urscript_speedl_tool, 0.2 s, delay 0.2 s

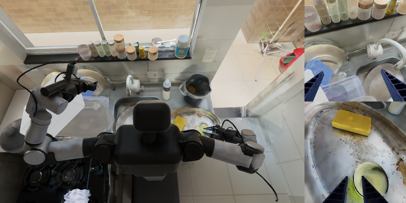R 360 1146 369, -77 52 38, 31 -21 93, 25. L -373 697 516, 18 57 80, 97 2 -23, 103. Camera 1296, -2 88 48, 100 2 0

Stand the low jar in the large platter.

speedl(in_tool([0.139, 0.064, -0.033, -0.05, -0.01, 0.03]), a=5) # right
rq_move(192) # right
speedl(in_tool([0.000, 0.000, 0.000, 0.00, 0.00, 0.00]), a=5) # left
rq_move(0) # left
